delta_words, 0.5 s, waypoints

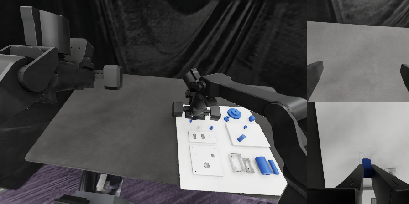R 170 497 321, 2 99 16, 99 0 -11, 6. L -168 263 328, 10 62 78, 99 -2 -11, 86. Camera 553, 0 77 64, 100 0 0

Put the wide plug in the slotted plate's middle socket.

R right 6 down 4 near 82 tipnear 3 ccw 3 tipright 8 close 6
